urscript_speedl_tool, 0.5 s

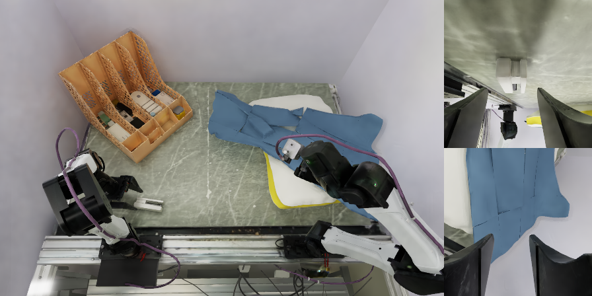R 314 668 361, 5 68 73, 38 -69 62, 45. L -274 919 340, 35 94 -5, 15 0 99, 63. Camera 963, 3 85 52, 100 -4 0

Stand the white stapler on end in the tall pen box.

speedl(in_tool([0.000, 0.000, 0.000, 0.00, 0.00, 0.00]), a=5) # right
rq_move(129) # right
speedl(in_tool([0.006, 0.000, 0.019, 0.00, 0.00, 0.00]), a=5) # left
rq_move(82) # left
